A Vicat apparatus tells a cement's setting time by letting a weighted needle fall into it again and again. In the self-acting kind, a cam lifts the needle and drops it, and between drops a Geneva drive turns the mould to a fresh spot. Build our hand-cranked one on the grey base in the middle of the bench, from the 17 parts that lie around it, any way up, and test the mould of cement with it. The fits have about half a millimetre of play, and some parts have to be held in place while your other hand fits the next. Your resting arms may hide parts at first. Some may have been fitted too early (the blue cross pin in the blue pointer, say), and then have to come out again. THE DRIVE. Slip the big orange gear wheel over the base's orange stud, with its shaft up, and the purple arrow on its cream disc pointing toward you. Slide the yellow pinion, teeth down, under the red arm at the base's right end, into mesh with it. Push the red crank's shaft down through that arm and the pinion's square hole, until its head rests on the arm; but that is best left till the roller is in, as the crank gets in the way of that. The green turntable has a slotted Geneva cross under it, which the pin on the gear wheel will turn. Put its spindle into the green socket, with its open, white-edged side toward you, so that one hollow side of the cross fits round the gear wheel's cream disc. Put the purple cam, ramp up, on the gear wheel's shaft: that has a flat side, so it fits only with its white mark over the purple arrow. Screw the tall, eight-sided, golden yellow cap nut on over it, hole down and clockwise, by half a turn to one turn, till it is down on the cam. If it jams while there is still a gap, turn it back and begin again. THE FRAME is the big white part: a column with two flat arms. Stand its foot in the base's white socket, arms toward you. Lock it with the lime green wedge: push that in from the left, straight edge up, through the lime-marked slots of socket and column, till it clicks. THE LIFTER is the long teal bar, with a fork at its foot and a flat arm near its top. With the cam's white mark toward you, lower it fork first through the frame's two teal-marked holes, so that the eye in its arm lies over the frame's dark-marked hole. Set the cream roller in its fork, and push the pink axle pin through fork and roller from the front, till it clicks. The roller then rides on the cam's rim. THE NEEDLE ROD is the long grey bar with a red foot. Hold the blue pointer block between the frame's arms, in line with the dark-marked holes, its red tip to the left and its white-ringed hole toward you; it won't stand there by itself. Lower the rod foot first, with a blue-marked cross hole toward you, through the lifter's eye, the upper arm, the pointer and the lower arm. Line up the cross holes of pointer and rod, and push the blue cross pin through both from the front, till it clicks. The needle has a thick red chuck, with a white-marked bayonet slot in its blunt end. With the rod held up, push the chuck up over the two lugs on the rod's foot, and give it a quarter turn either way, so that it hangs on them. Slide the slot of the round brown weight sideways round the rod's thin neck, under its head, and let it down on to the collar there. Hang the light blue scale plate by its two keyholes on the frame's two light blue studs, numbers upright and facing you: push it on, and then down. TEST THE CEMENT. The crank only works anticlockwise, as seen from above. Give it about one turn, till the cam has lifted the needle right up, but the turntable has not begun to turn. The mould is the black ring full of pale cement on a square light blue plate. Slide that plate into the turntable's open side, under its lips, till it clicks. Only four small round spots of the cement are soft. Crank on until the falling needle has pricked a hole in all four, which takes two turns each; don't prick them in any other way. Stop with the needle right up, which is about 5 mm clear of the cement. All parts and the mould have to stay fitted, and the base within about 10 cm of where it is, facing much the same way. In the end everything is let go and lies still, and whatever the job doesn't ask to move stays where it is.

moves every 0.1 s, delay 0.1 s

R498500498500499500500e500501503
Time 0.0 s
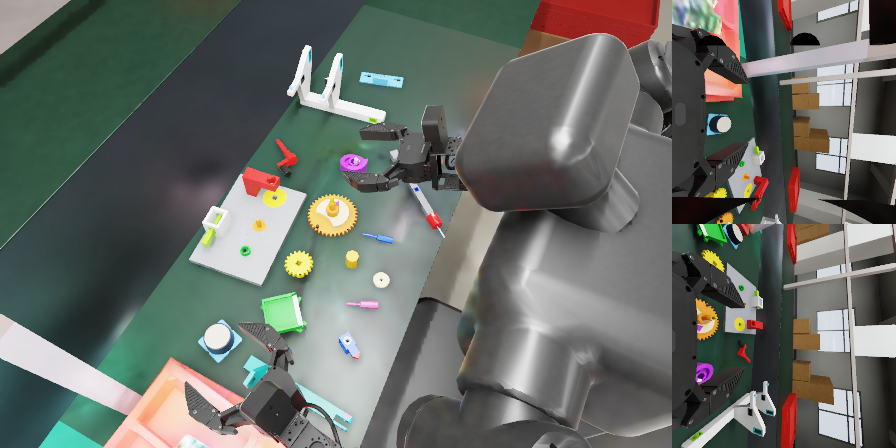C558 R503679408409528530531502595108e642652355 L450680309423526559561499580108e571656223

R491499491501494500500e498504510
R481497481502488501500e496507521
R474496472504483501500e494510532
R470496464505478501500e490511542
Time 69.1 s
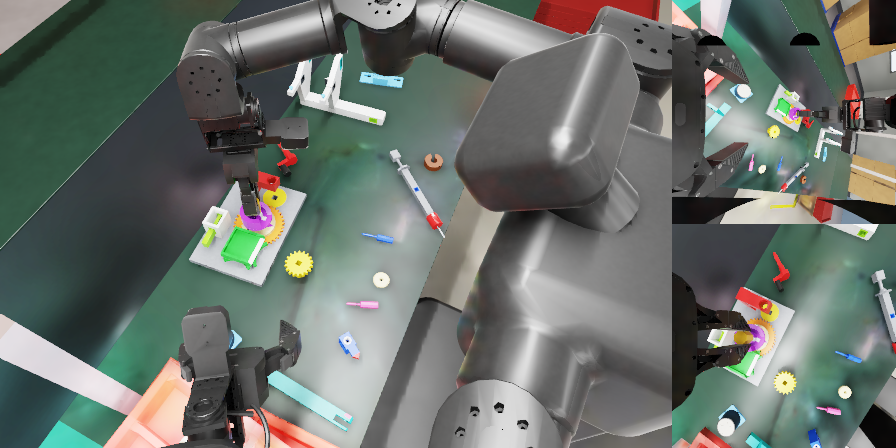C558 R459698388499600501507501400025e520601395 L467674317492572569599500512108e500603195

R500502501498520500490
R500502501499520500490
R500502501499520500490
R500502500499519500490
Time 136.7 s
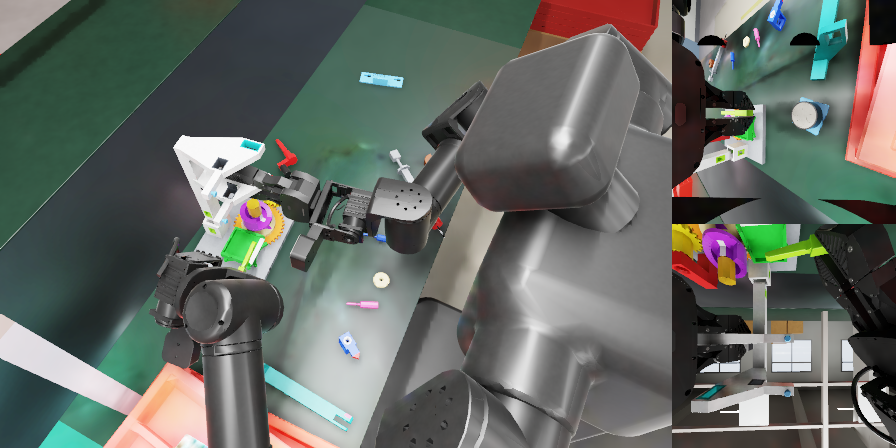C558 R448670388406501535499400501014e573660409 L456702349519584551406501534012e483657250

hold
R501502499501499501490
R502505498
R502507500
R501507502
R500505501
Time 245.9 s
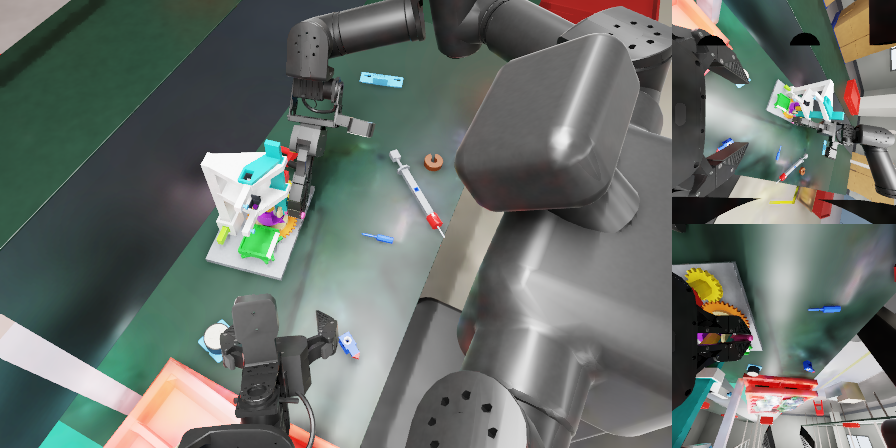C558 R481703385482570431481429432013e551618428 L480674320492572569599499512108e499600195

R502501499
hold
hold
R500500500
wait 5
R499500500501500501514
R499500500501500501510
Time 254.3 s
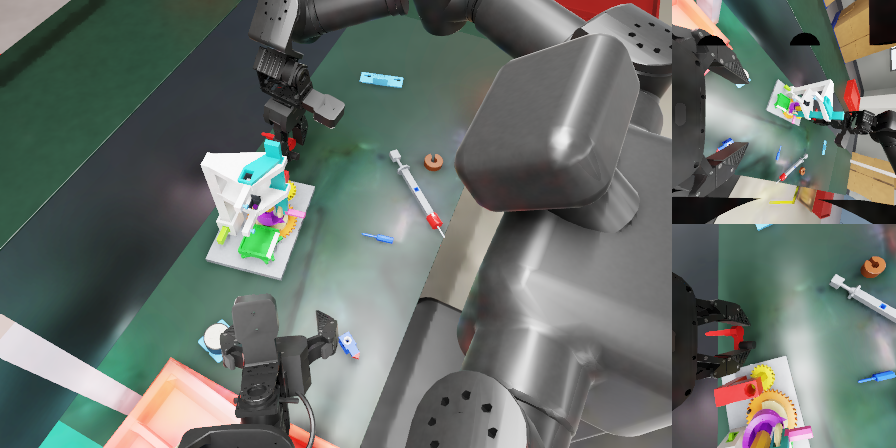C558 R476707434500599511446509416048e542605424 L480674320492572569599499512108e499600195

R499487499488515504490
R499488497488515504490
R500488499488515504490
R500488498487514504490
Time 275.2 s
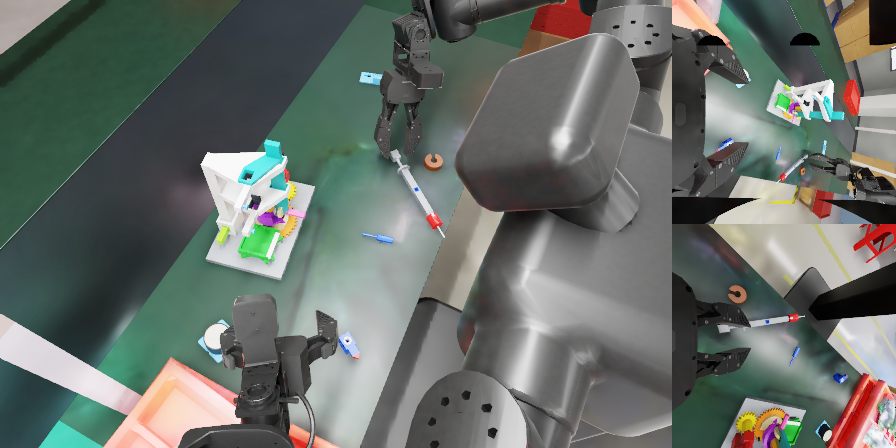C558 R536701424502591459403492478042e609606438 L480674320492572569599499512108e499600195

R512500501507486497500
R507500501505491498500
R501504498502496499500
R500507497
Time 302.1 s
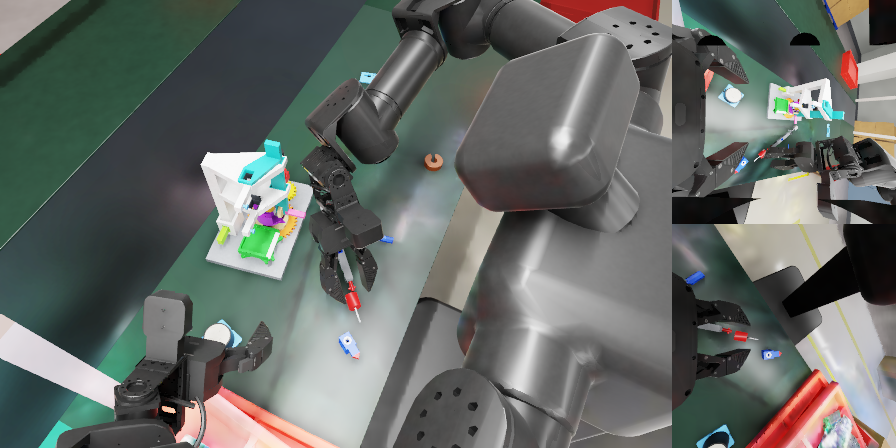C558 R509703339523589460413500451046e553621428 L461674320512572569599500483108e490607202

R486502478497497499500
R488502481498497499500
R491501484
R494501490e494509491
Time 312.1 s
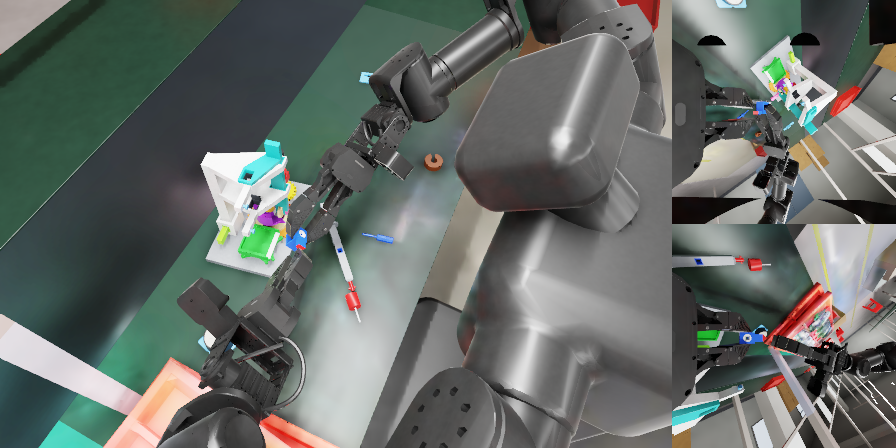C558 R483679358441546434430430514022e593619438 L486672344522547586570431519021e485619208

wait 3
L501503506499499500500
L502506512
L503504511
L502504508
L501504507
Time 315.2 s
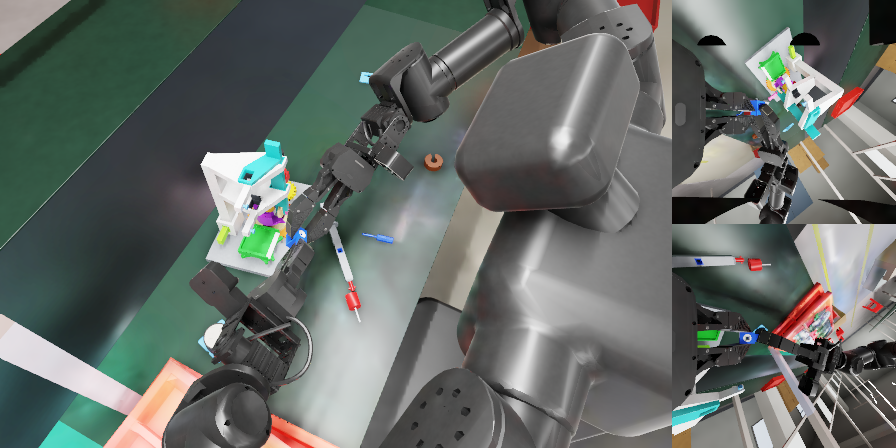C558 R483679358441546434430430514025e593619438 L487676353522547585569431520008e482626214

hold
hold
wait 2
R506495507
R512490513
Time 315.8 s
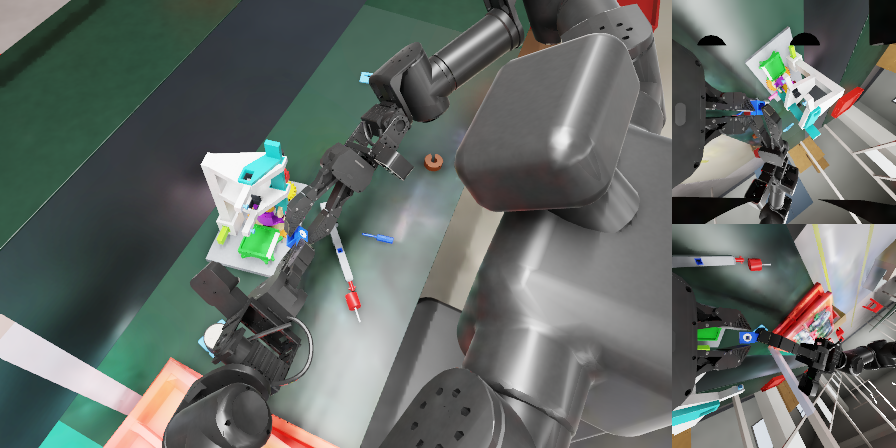C558 R484679358441546433430430514031e594619439 L487676353522547585569431520008e482626214

R508493511
R507493509
R509492509
R508493512
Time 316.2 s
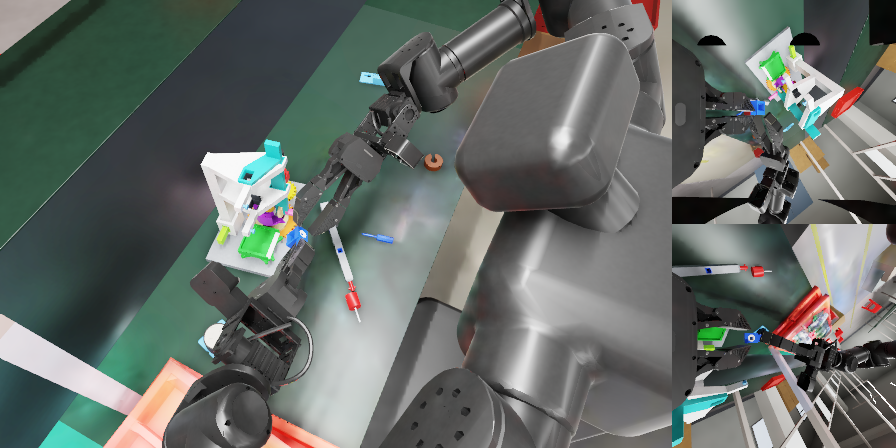C558 R488676362441546434430430514031e598616439 L487676353522547585569431520008e482626214

R506494509
R505495507
R504495506
R504495505
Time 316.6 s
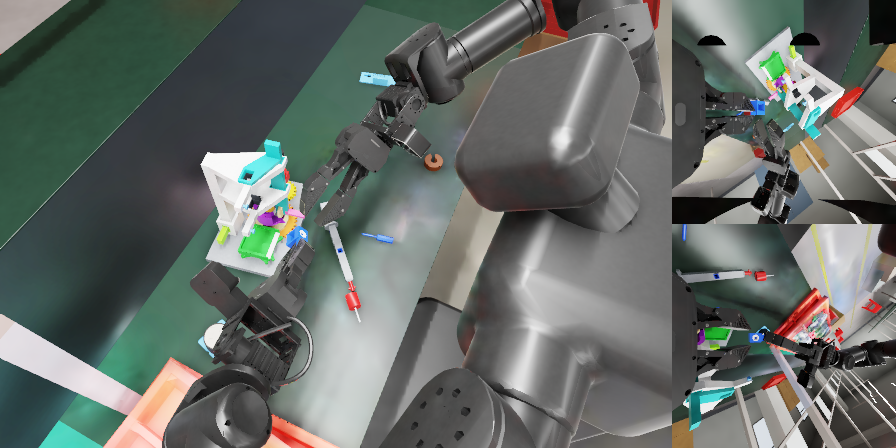C558 R490674366441546434430430514031e602613439 L487676353522547585569431520008e482626214

R504495505
R504495505
R502497504
R501498502
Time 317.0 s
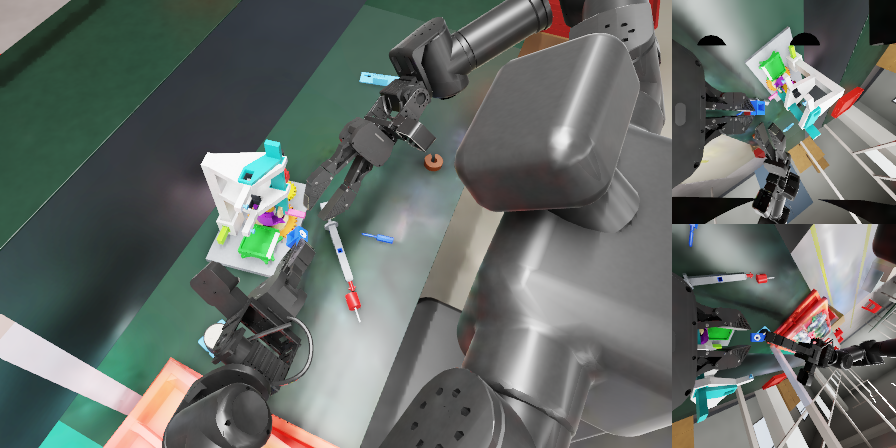C558 R492673367441546434430430514031e604612439 L487676353522547585569431520008e482626214

hold
hold
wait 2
R500509511502497494514 L494500502502503506493
R500518522504494487514 L489499503505507513493
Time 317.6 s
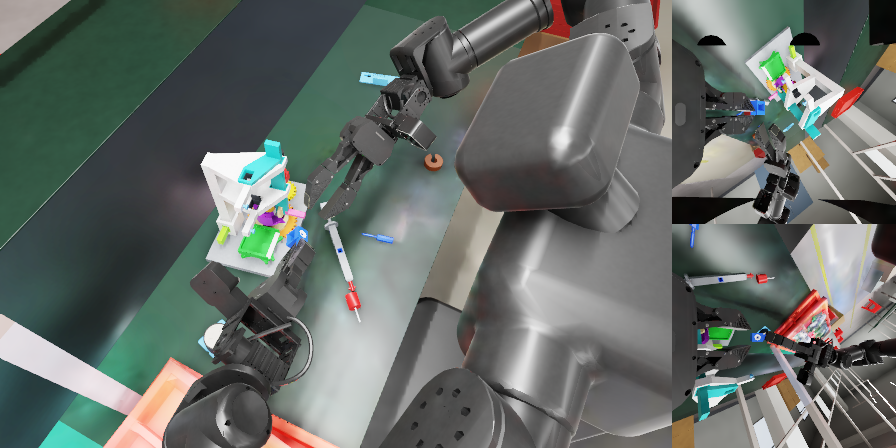C558 R493674369445549433427433511034e603612439 L487676353522547585572433518008e481626214

R496520528506493486511 L486498505506507515493
R496519527506493487505 L486498505506507514493
R496520526505493487500 L486497505507508514493
R496520526505493486500 L485498505507507514493
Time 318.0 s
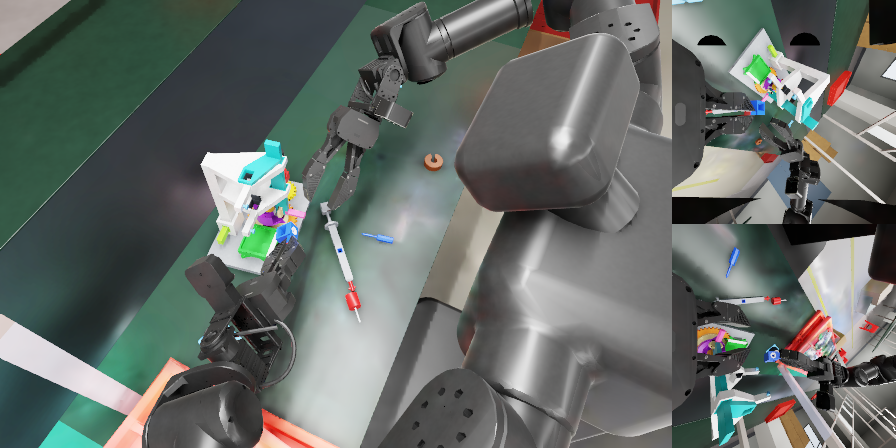C558 R494682379462563433415448499044e596614439 L482675354522545587585448505008e481627215

R496520526505493486500 L486498506507507514493
R496521526505493486500 L487499505506507514493
R497522526505494486500 L487499505506507514493
R497522525505494486500 L487499505506507514493
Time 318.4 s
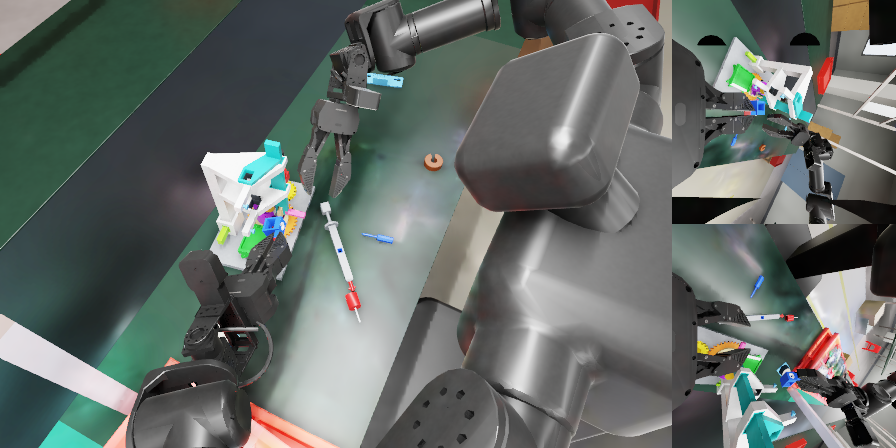C558 R494692391487575436406470485045e582618438 L476674356522541589595471490008e479629218

R497522525505493486500 L487499505506507514493
R496521523505493486500 L488499505506507513493
R496513514503496492500 L492500503504504508493
R497512510502498494500 L492500503503504507493
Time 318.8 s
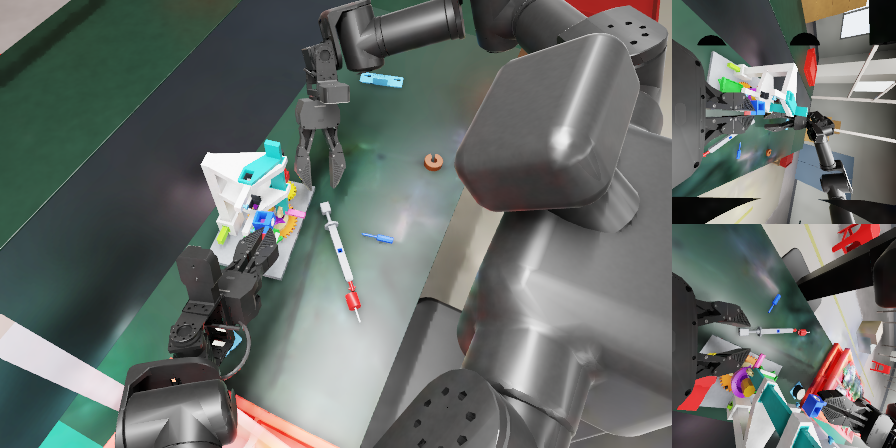C558 R493699400506580440404488475045e568622434 L471674358523538590597489480008e479631220

R501514512503497492500 L493500503504505508493
R499514509503497493500 L492499503504504508493e501509505
R498509504501498496500 L495500502502503505493
R500508499 L498499502
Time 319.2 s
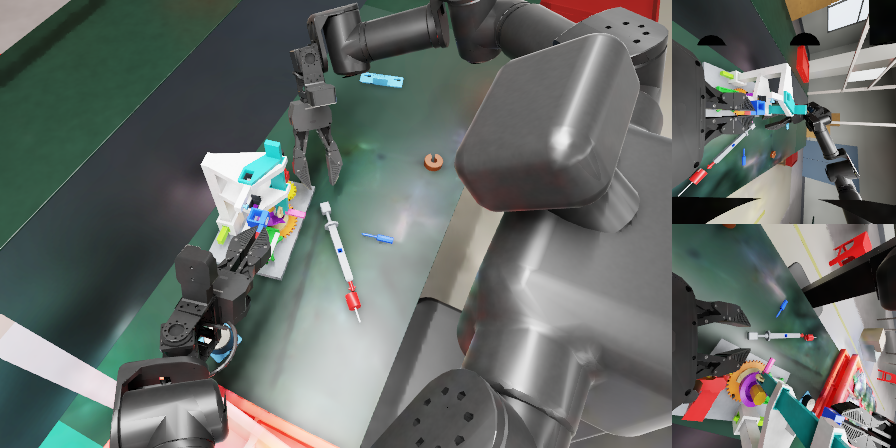C558 R493703404514581443404497471045e561624431 L468674358524537590596500474008e478632221

R502509496500499499500
R503509495
R502509495
R502509495501500499500
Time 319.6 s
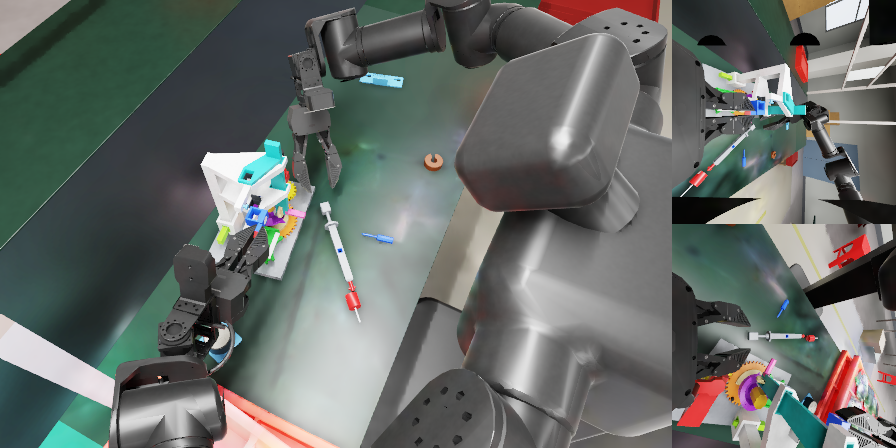C558 R494706404516581443404498471045e559625430 L468674359525536590596501473008e478633222

R502509495
R502507496
R502505498
R501503498
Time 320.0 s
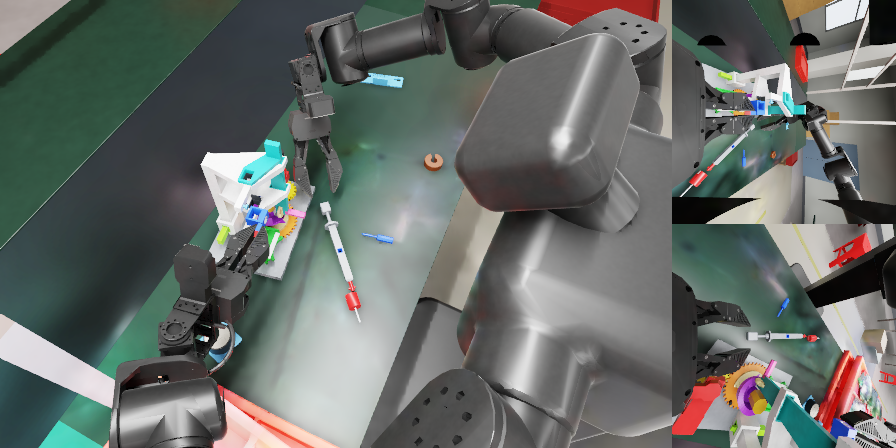C558 R494708403516581444404499471045e559626430 L468674359525536590596501473008e478633222

R501502498
R501502498
R501502499e496498499
hold
hold
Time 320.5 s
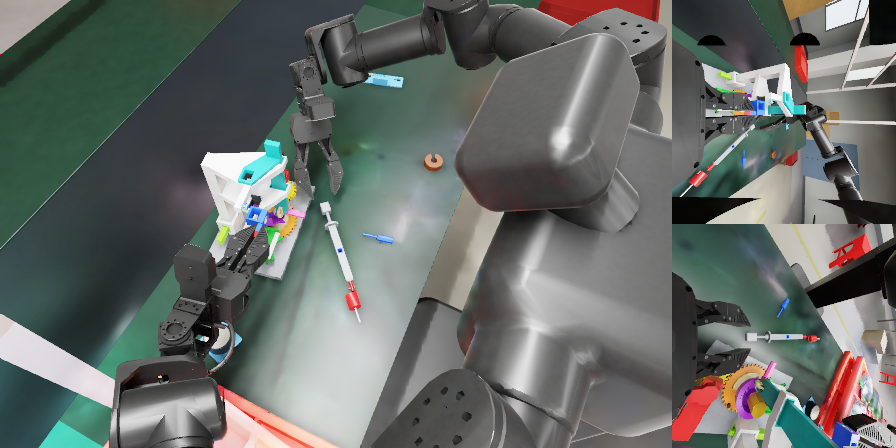C558 R494709402517581444404499471045e559626430 L468674359525536590596501473008e478633222

hold
hold
hold
R501506495499500499500
R502511491
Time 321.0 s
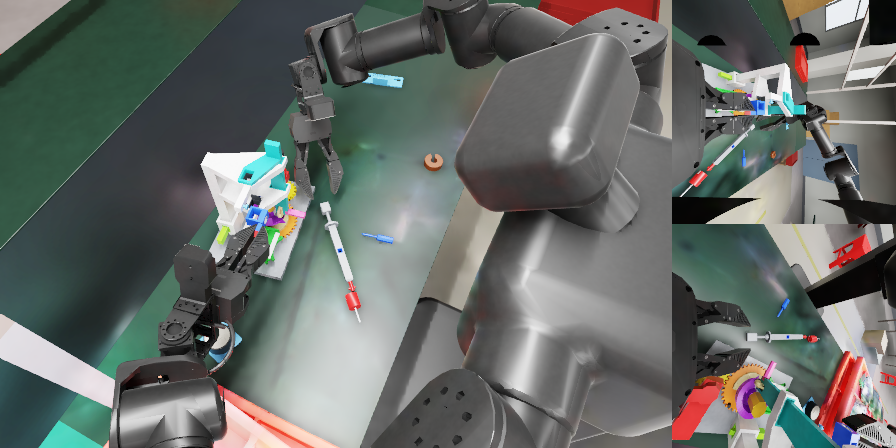C558 R494709402516581444404499471045e559626430 L468674359525536590596501473008e478633222

R503511492
R504510494
R503509494
R504509495
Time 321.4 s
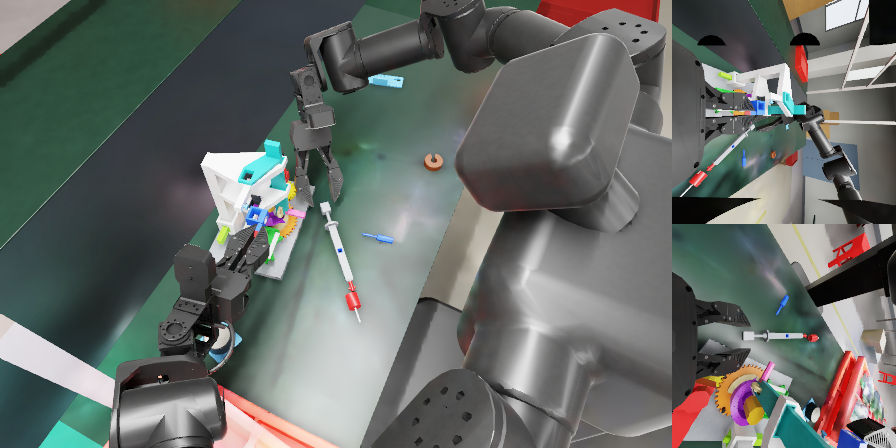C558 R495713399517581443404499471045e558627429 L468674359525536590596501473008e478633222

R503508496
R502506497
R502506497
R503507496
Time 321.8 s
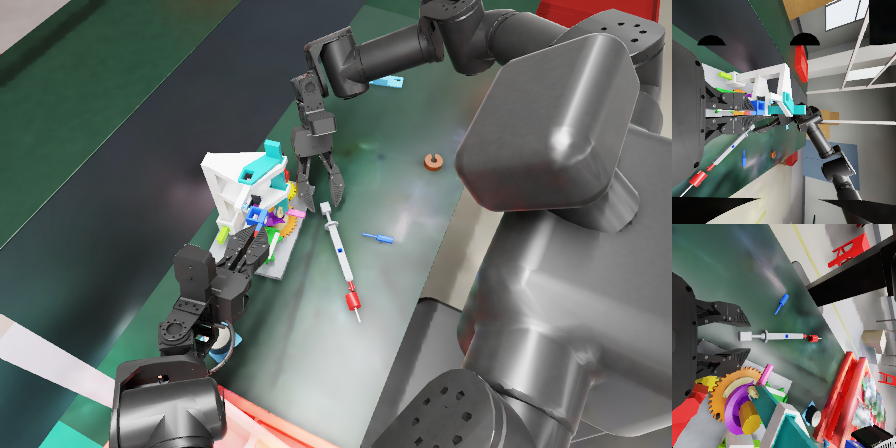C558 R495715397517580443404499471045e558628428 L468674359525536590596501473008e478633222

R503507496
R502504498
R501502500
R501502501
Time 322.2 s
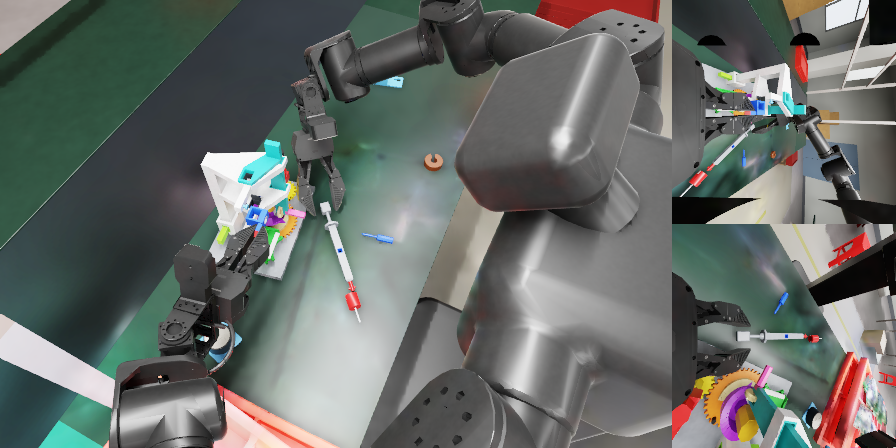C558 R496716396517580443404499471045e558629428 L468674359525536590596501473008e478633222

R502502501
R502501500
hold
hold
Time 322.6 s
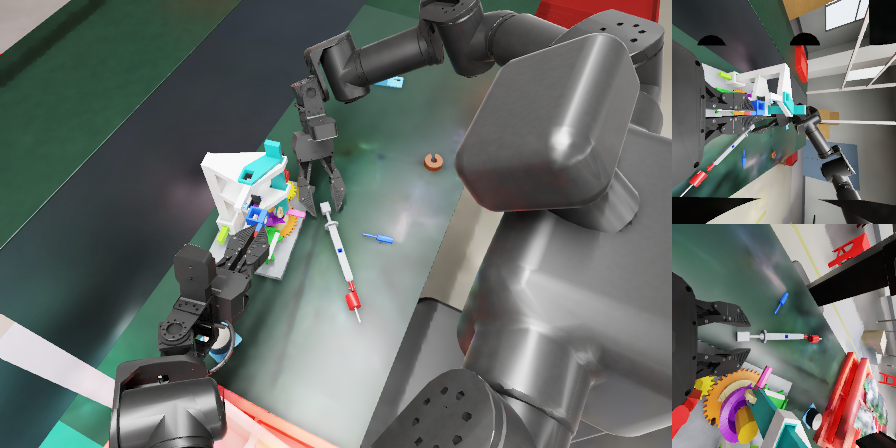C558 R496717396517580443404499470045e558629428 L468674359525536590596501473008e478633222

hold
hold
R500500500500500500460
R500500500500500500460
R500500500500500500464
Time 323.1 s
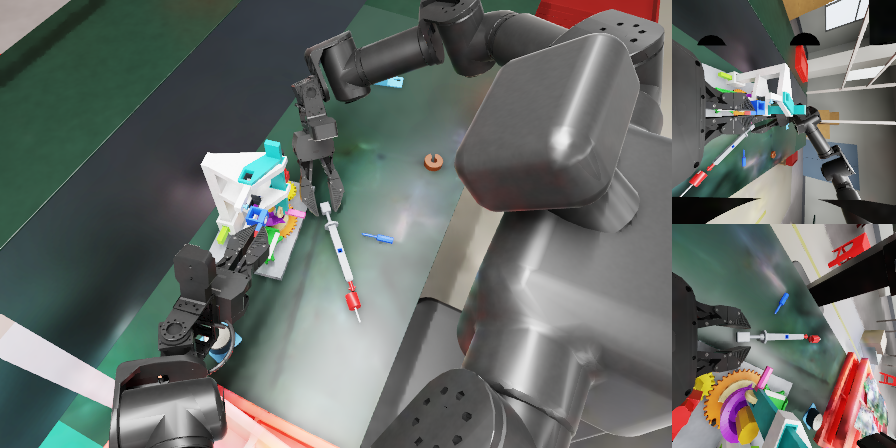C558 R496717396517581443404500471020e559629428 L468674359525536590596501473008e478633222

R500500500500500500480
R500500500500500500480
R500500500500500500480
R500490500
R500480500
R498473500
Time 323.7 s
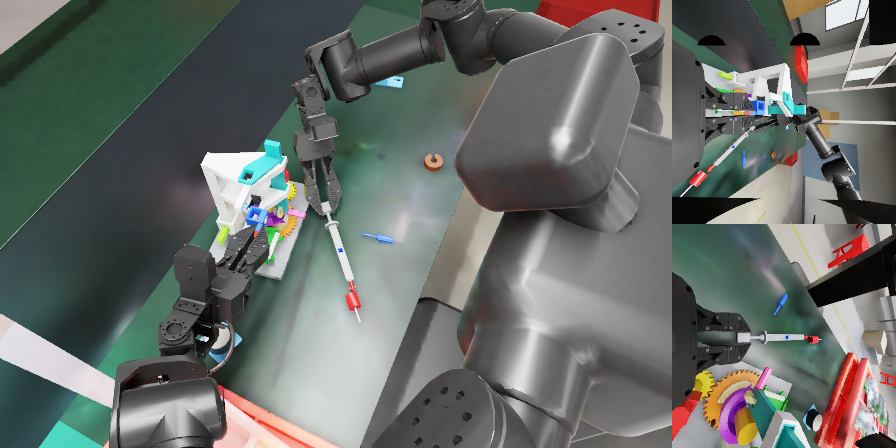C558 R497714396518581444404501471020e560627430 L468674359525536590596501473008e478633222

R497473500
R497483500
R497492500
R499497499
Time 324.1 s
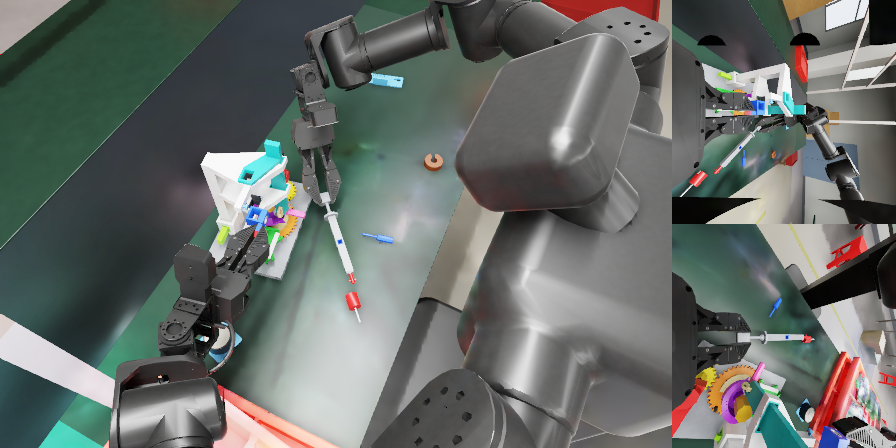C558 R496708397517581444404500471020e562624432 L468674359525536590596501473008e478633222

R499498499
R499498499
hold
hold
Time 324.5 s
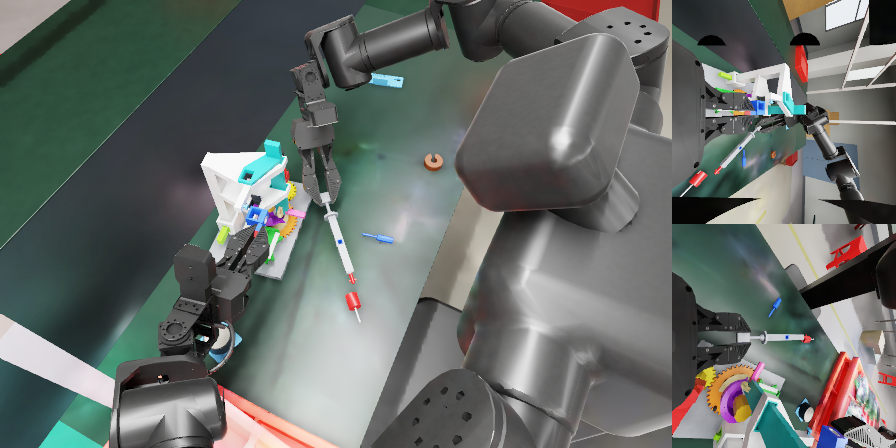C558 R496707396517581443404500471020e562623432 L468674359525536590596501473008e478633222

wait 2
L497501507
L493502514
L494501511
L494500509
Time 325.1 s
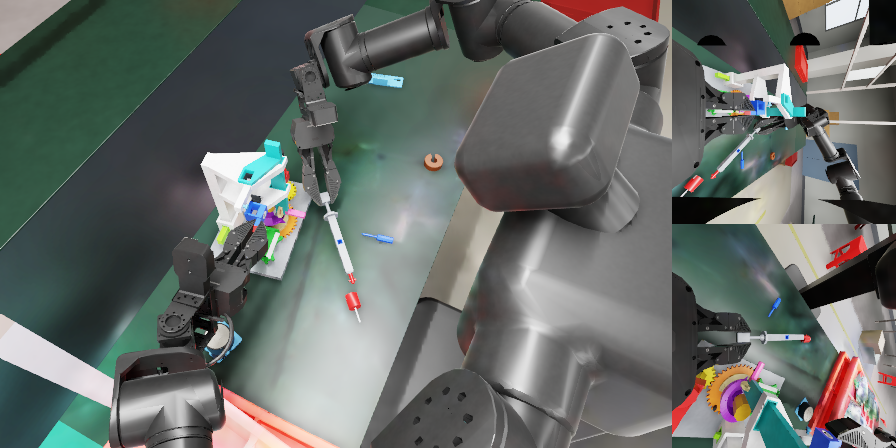C558 R496707396517581443404500471020e562623432 L467674363525536590596501473008e477635226

L495501509
L496501510
L496501507
L498501506
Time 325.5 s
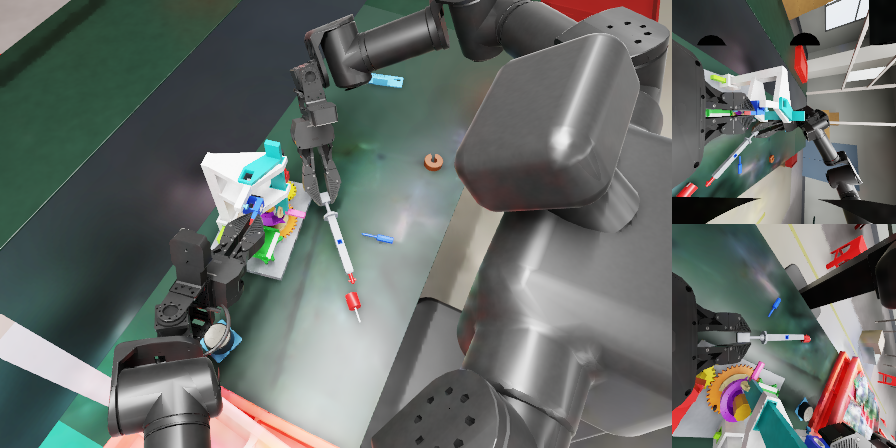C558 R496707396517581443404500471020e562623432 L465674366525536590596501473008e476637228

L500501506
L501501507
L501501507
L500500504
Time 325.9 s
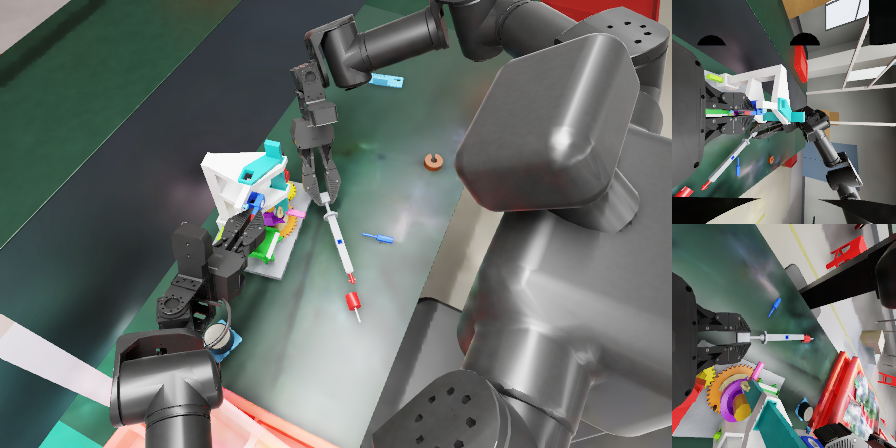C558 R496707396517581443404500471020e562623432 L466675368525536590596501473008e475638231

hold
hold
hold
R499478500505496505490
R497456500510492511490
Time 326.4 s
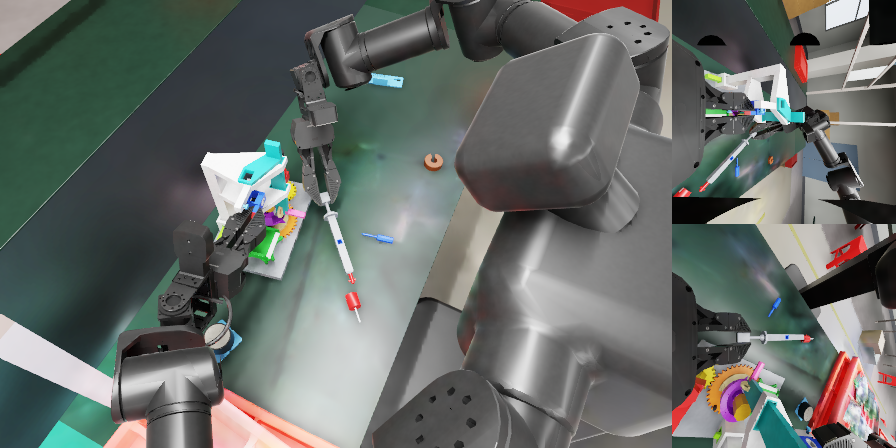C558 R496706396517581445405499470020e563622433 L466675369525536590596501473008e475638231

R495443501513490514490
R496443500513490514490
R496444499512490514490
R496444499512491513490
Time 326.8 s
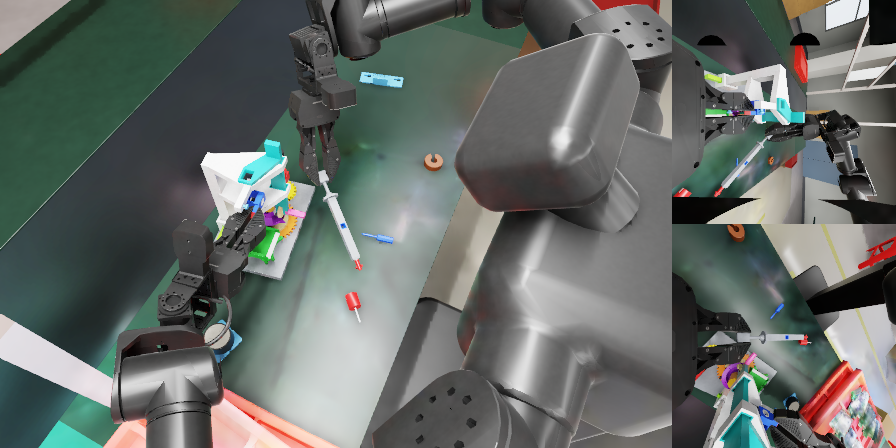C558 R495685396507592461410489457020e572610438 L466675369525536590596501473008e475638231

R496444500513491513490
R496444500513490514490
R496444500513491514490
R495444500513491513490
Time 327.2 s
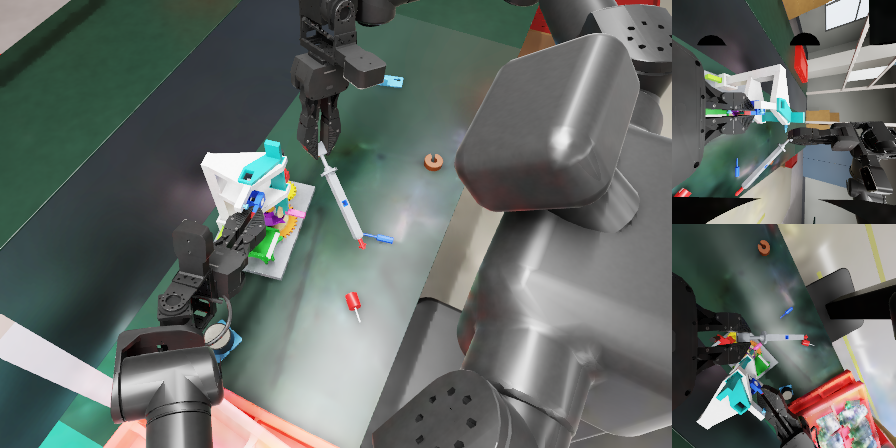C558 R494663396494597478420482443020e578601440 L466675369525536590596501473008e475638231

R495444500513491513490
R495444500513491514490
R495444500513491514490
R495443500513491514490
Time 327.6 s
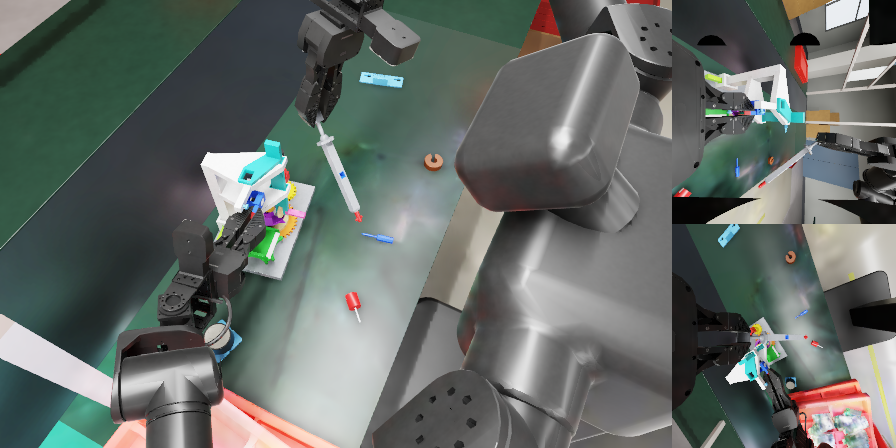C558 R492638396476597495433480428020e581593440 L466675369525536590596501473008e475638231

R495443500513491514490
R495443499513491514490
R493446498513491514490
R491448496513490514490
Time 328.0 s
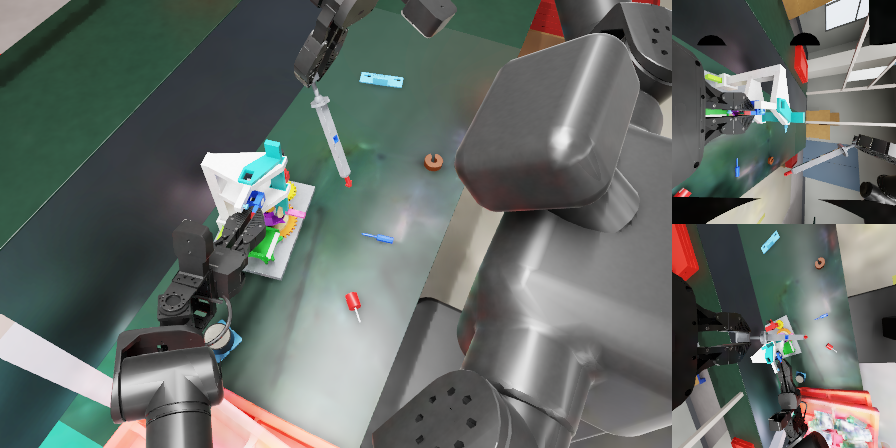C558 R490618396460591506445482419020e581587440 L466675369525536590596501473008e475638231

R483462490513491513490
R474474485512492512490
R481488486508494507490e490483494
R480494485507495506490e491483494
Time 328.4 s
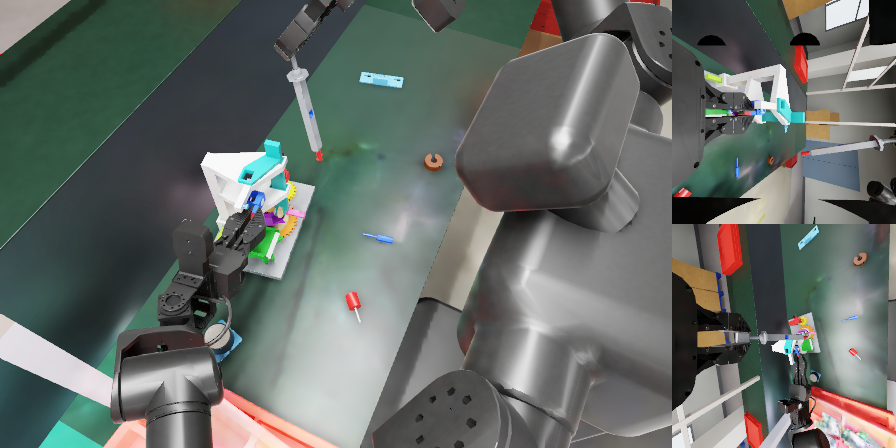C558 R483604391443581514459487409020e575580437 L466675369525536590596501473008e475638231

R473497485509495508490
R470501480509494508490
R473502481508494507490
R477503483507495506490
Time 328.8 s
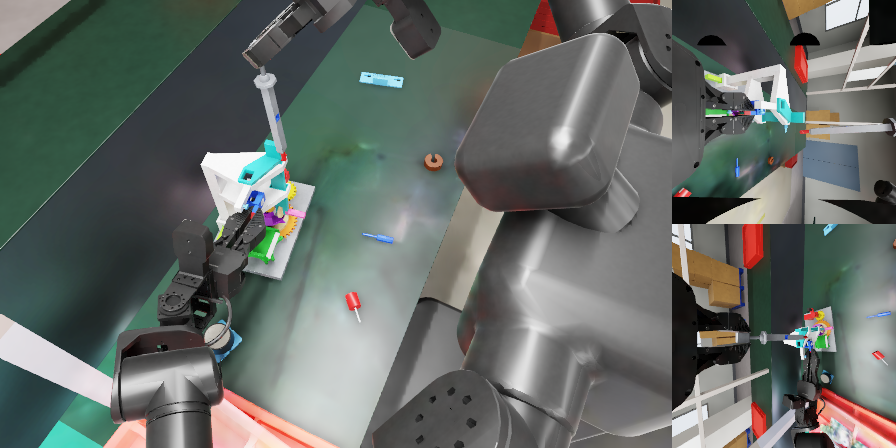C558 R471603384432571519467494406020e570576435 L466675369525536590596501473008e475638231

R481502486506496505490
R485502489504497503490e490492494
R487502491503497503490e493492495
R491500496503499503490
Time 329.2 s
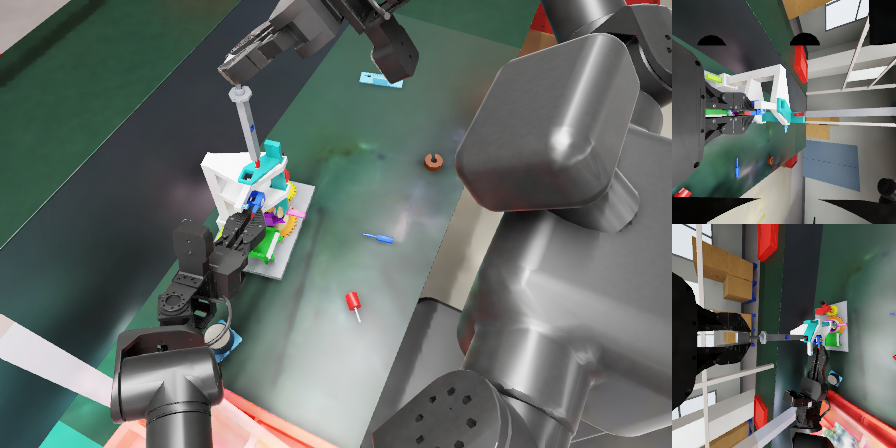C558 R465603380428566519472497404020e565575433 L466675369525536590596501473008e475638231

R495504498
R496507498502499500490
R496509498
R497509498501499500490
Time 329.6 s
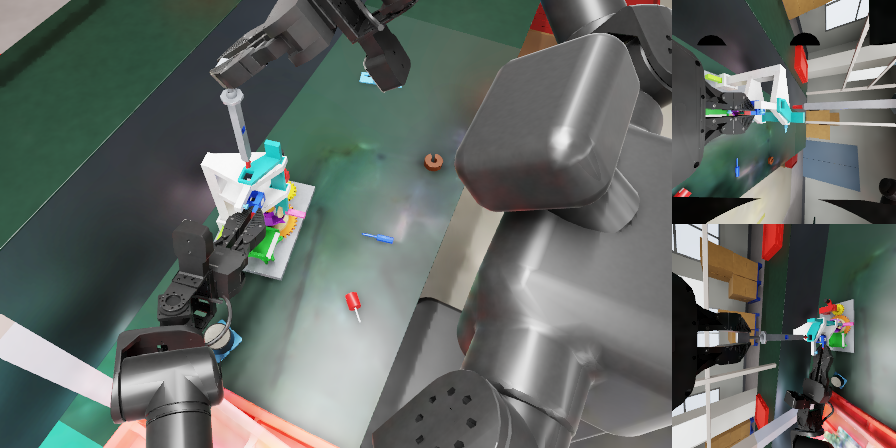C558 R463604379426564520473499404020e564574432 L466675369525536590596501473008e475638231

R497509498
R497508499501500501490
R498506500
R499503500
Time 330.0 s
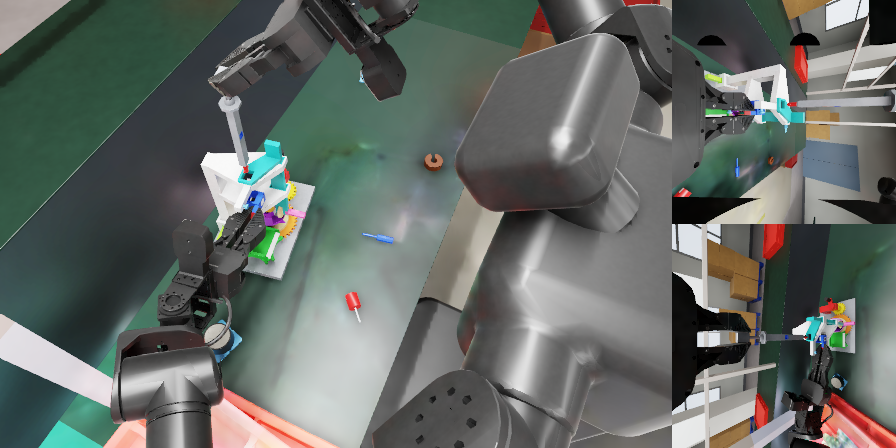C558 R462607378425563520474500404020e563576432 L466675369525536590596501473008e475638231

hold
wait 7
R500505499 L500501502
R499509499500501500490 L499502505501500500493
R500512499 L499502506
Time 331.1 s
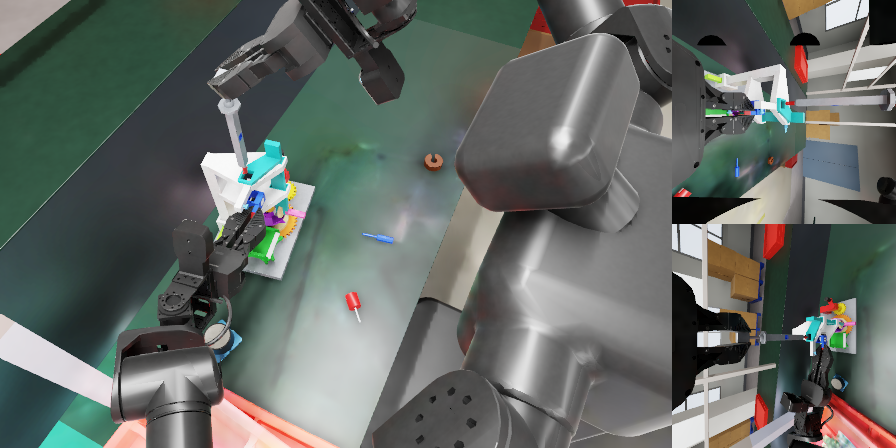C558 R462609378425563521473500404020e563576433 L465675370525536590596501473008e475638232

R501512499 L499503506501500501493
R501512500 L500502503
R500512501
R500512501
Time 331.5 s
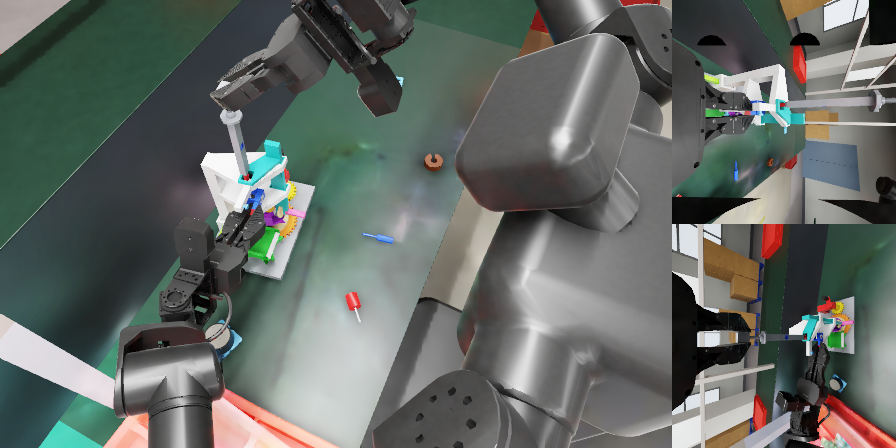C558 R462613378425563521473500404020e562578433 L465675371524535590596502473008e475639233

R501512500
R501507500
R501506500
R500506501
